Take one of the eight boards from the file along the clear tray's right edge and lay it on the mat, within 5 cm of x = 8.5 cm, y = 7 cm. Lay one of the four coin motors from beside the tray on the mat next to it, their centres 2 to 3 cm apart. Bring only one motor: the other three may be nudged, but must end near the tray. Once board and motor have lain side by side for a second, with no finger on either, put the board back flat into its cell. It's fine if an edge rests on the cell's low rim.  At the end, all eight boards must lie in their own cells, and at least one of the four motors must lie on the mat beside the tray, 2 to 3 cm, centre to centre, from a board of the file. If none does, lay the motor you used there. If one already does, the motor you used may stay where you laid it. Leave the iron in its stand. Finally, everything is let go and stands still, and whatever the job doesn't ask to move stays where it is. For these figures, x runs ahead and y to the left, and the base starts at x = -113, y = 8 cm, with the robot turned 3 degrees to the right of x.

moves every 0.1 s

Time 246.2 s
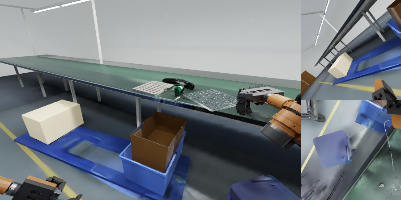C523 R621593422495600502431499428033e658601324 L371671373473538588596507526151e354640285 E500523

R499499497498508501500
R499500498498507500500
R499500499499508500500
R499500498498508501500
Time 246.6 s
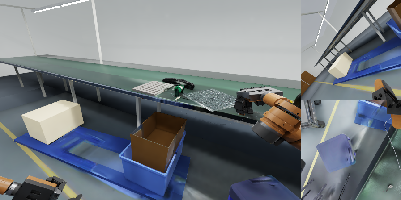C523 R621593421495600500422496437033e652599328 L371671373473538588596507526151e354640285 E500523

R499500498498508500500
R499500498498508500500
R499501498497509501500
R499500498497511501500
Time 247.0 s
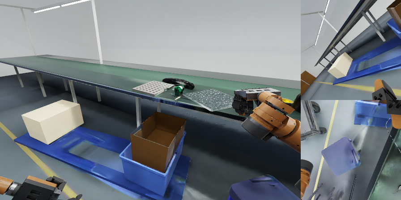C523 R621594420494600497414493449033e644597333 L371671373473538588596507526151e354640285 E500523

R499500498498511500500
R499500499498510500500e475499508
R499501499497509500500e476499506
R498502499498505501500
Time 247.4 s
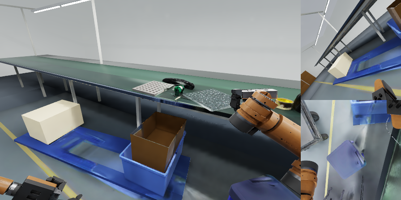C523 R621594419493600494408491462033e635595336 L371671373473538588596507526151e354640285 E500523

hold
hold
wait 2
R501502500
R502504501
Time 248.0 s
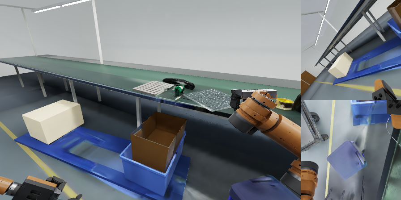C523 R621594419492600494408491463033e634595336 L371671373473538588596507526151e354640285 E500523

R501504501
R499503500
R496502501
R494501503e491505500
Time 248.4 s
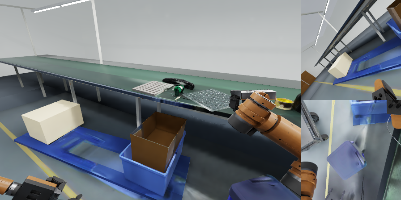C523 R620595420493600494407491463033e633595336 L371671373473538588596507526151e354640285 E500523

R492500503500507500500e476500504
R490501503500514500500
R488500504500516500500
R489500505500516500500
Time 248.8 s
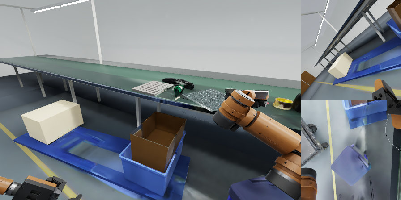C523 R617595422492600497402491483033e620593338 L371671373473538588596507526151e354640284 E500523

R489501504502514500500
R490501502499508501500
R500500500500500500500 L500497499
R500500500500500500500 L500498500
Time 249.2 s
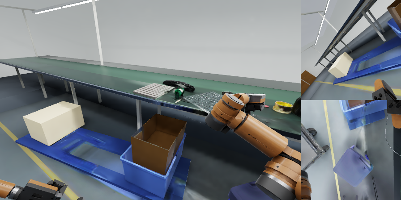C524 R623603423491600497401491488033e619599337 L379679373473538588596507527151e362644283 E500523

R500502503503505502500
hold
hold
Le500504501
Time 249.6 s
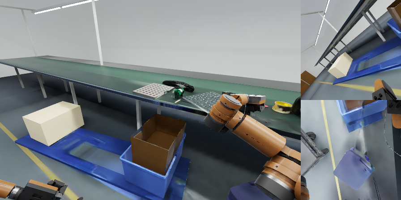C524 R623603423490600499401490491033e618599337 L379679373473539588596507527151e362644282 E500523

Le500504501
hold
hold
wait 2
R500495500
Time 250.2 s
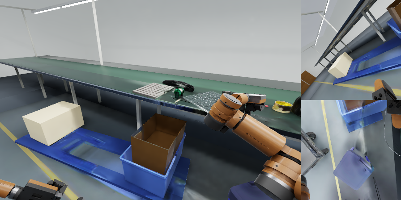C524 R623602423490600499401490491033e618598338 L379679373473538588596507527151e362643283 E500523

R500490500
R500490500500496499480
R501494500500491499480
R501497501501487500500
